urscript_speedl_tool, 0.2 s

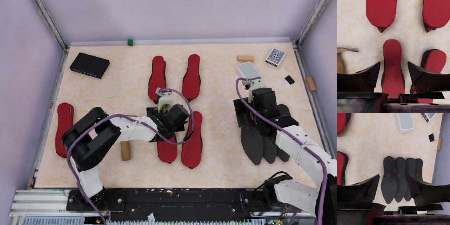R 286 846 459, 5 69 72, 97 -20 12, 88. L -43 931 471, -4 69 72, 100 -1 6, 88. Camera 956, -3 87 49, 100 3 0

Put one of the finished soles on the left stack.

speedl(in_tool([0.000, 0.000, 0.000, 0.00, 0.00, 0.00]), a=5) # right
rq_move(0) # right
speedl(in_tool([-0.001, -0.001, 0.000, -0.01, 0.00, 0.00]), a=5) # left
rq_move(13) # left
